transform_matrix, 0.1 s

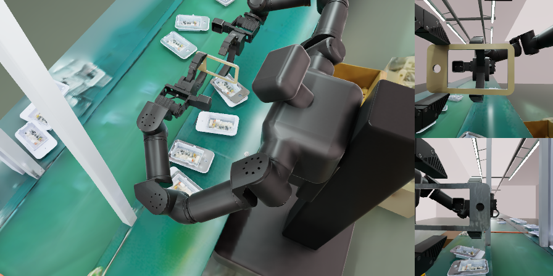R 320 -169 306, 1 100 0, 0 0 -100, 108. L 382 -180 306, 0 -100 0, 0 0 -100, 94. Camera -8 586 1219, 23 -45 -86, -90 -44 -1
right matrix: 1.000 -0.001 0.015 0.320 -0.015 0.001 1.000 -0.169 -0.001 -1.000 0.001 0.306; gripper: 0.108
left matrix: -1.000 0.004 0.003 0.382 -0.003 -0.003 -1.000 -0.180 -0.004 -1.000 0.003 0.306; gripper: 0.094

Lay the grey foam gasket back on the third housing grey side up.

right matrix: 1.000 -0.004 0.011 0.318 -0.011 0.001 1.000 -0.164 -0.004 -1.000 0.001 0.306
left matrix: -1.000 0.004 0.004 0.381 -0.004 -0.003 -1.000 -0.180 -0.004 -1.000 0.003 0.306; gripper: 0.088
